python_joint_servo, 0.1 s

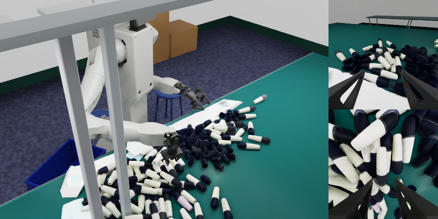R joints -33 -53 47 94 26 31 85, 533 -286 105, -9 11 -99, 47 88 5, 53. L joints -30 3 3 -126 3 25 0, 453 250 156, 94 2 -33, 2 -100 -1, 89. Camera 1203 -1325 1304, -47 68 -56, 82 57 0
right.servo_j([-0.570, -0.922, 0.822, 1.649, 0.451, 0.549, 1.487])
right.gripper.move(0.053)
left.servo_j([-0.521, 0.053, 0.046, -2.197, 0.055, 0.444, 0.000])
left.gripper.move(0.089)

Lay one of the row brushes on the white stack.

right.servo_j([-0.555, -0.920, 0.827, 1.645, 0.479, 0.544, 1.461])
right.gripper.move(0.055)
